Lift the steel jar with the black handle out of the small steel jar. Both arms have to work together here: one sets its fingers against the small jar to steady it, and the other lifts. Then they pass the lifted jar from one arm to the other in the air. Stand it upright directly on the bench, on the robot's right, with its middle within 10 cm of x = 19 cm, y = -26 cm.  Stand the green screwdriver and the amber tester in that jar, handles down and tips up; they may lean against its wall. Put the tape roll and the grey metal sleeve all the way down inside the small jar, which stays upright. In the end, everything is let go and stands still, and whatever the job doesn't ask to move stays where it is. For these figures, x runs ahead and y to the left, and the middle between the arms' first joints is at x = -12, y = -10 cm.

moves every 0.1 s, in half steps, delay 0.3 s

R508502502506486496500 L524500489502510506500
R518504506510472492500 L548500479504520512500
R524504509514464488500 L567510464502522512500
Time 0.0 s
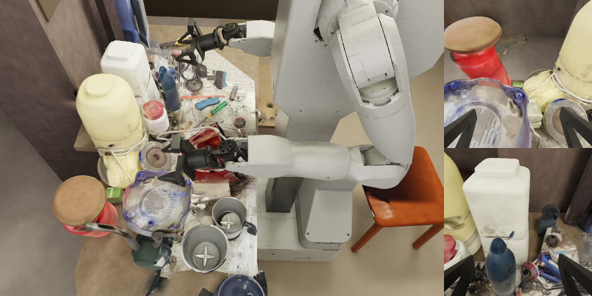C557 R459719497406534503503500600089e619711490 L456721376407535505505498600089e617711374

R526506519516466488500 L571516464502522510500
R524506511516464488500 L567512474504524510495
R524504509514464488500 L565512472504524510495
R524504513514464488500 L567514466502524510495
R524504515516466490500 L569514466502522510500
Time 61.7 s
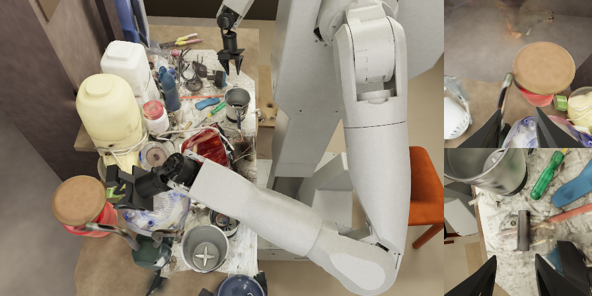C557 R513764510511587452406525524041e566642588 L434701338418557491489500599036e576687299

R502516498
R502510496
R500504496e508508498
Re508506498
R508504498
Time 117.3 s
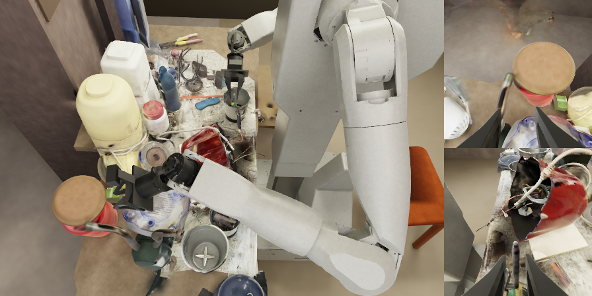C557 R512742459497544410400499503023e614695544 L434701338418557491489500599036e576687299

hold
R503492522500500500505
R503484544500500500505
R505480562500500498512
R505480562502498498510
R507484550502498500506
R507486538502498500514
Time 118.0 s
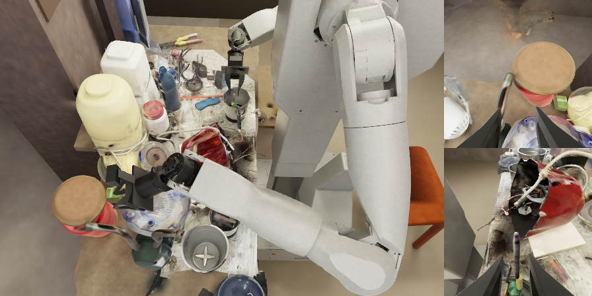C557 R512740465496543410400500504031e615693546 L434701338418557491489500599036e576687299

R507490530500500500514
R507492524500500500508
R504492520
R504492516
R502492516
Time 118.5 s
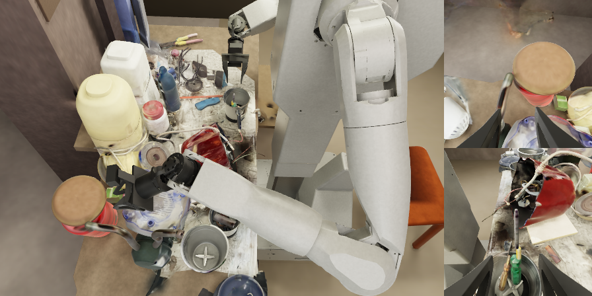C557 R513737475496543410400500504049e617688551 L434701338418557491489500599036e576687299

R502494516
R504494516
R502494514
R502498508
hold
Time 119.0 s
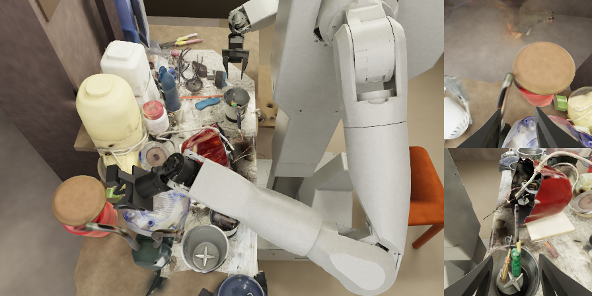C557 R513736479496543410400500504049e618686553 L434701338418557491489500599036e576687299

hold
hold
hold
hold
hold
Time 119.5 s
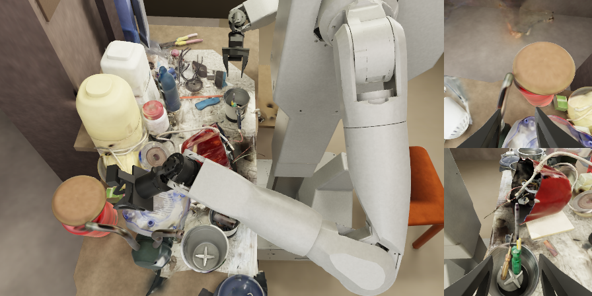C557 R513735480496543410400500504049e618685553 L434701338418557491489500599036e576687299

hold
hold
hold
hold
hold
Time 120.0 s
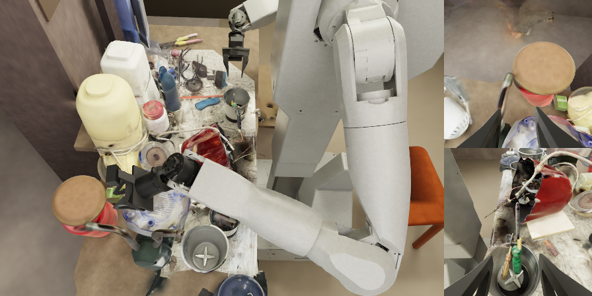C557 R514735480496544410400500504049e618685553 L434701338418557491489500599036e576687299

hold
hold
hold
hold
hold
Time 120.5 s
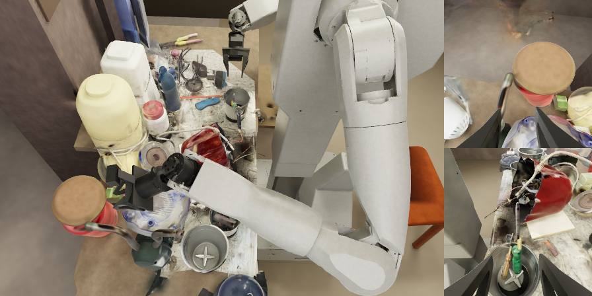C557 R514735480496544410400500504049e618685553 L434701338418557491489500599036e576687299

done
